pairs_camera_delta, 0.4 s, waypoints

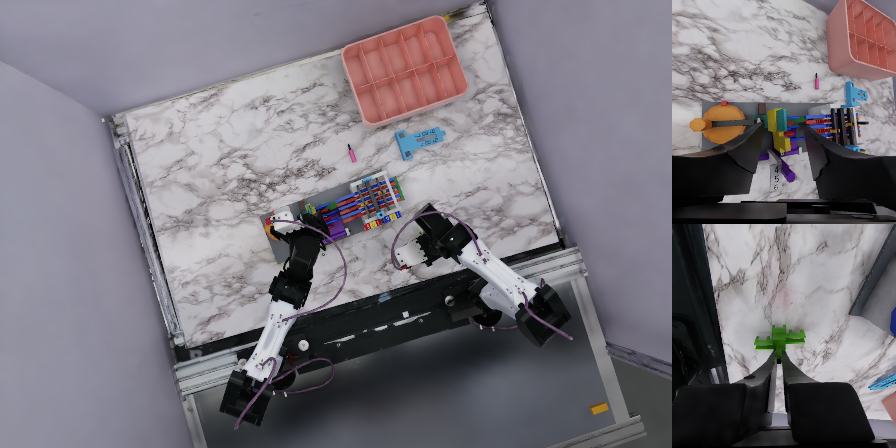R 266 52 1408, -22 17 96, -48 -87 5, 8. L -75 -19 1318, -6 -83 55, 88 -31 -37, 57. Camera 1462, 0 -5 -100

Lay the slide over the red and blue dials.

R: position x=-1 y=-2 z=-29 rotation rx=-0.1 ry=+0.1 rz=+0.0 grip=-8 | L: grip=-1
